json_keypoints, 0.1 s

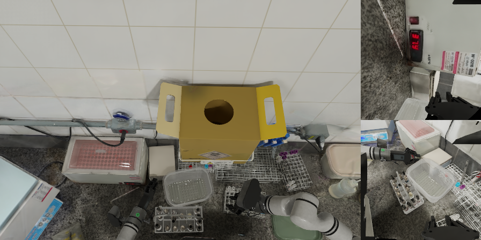R 268 -137 189, 19 47 -86, 89 -45 -5, 29. L 354 174 111, 90 -31 -32, 34 4 94, 20. Camera 71 39 1200, 48 3 -88, 4 -100 -1
{"right": {"points": [245.2, -193.2, 292.8, 246.4, -126.0, 190.4, 289.5, -148.0, 188.0]}, "left": {"points": [245.8, 211.0, 149.2, 360.4, 175.0, 130.1, 346.7, 173.5, 92.6]}}

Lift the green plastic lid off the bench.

{"right": {"points": [236.1, -247.4, 277.7, 235.0, -184.6, 172.5, 275.2, -213.8, 166.5]}, "left": {"points": [242.7, 231.7, 174.7, 347.0, 172.2, 154.7, 333.0, 174.7, 116.3]}}
